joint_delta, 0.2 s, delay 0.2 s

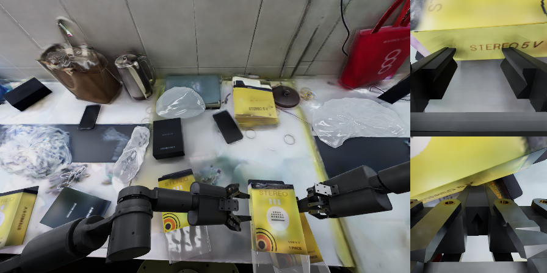R joints -48 32 48 -94 89 93 -43, 346 -374 104, -13 35 -93, 92 -30 -24, 0. L joints -110 -113 156 -76 -25 57 26, 341 -210 96, 4 -75 -66, -100 2 -8, 48. Camera 288 -99 635, 49 4 -87, 4 -100 -3

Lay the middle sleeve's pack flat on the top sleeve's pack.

R483462505501531498479500 L527495496525474428547499
